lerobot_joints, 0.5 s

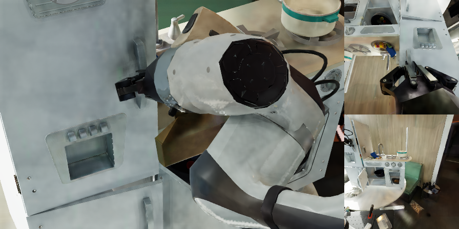R joints -19 -35 34 -142 -10 163 36, 546 153 157, 81 -12 -57, 14 99 0, 21. Camera -43 503 670, 63 -43 -65, -57 -82 0
{"j1.pos": -18.6, "j2.pos": -35.3, "j3.pos": 34.3, "j4.pos": -142.1, "j5.pos": -10.0, "j6.pos": 163.2, "j7.pos": 35.9, "grip.pos": 24}

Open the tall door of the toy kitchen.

{"j1.pos": -20.1, "j2.pos": -42.9, "j3.pos": 39.6, "j4.pos": -142.7, "j5.pos": -9.6, "j6.pos": 155.0, "j7.pos": 44.3, "grip.pos": 0}
